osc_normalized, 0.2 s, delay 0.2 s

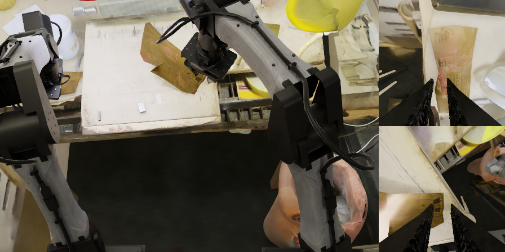R 394 0 128, 12 10 -99, -50 -85 -15, 34. L 413 395 30, 16 31 -94, 98 2 18, 27. Camera -114 7 854, 46 3 -89, 2 -100 -2

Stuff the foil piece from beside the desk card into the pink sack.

[0.005, 0.004, -0.001, 0.002, -0.009, 0.002, 0.51, 0.000, 0.000, -0.005, 0.003, -0.003, 0.000, 0.65]
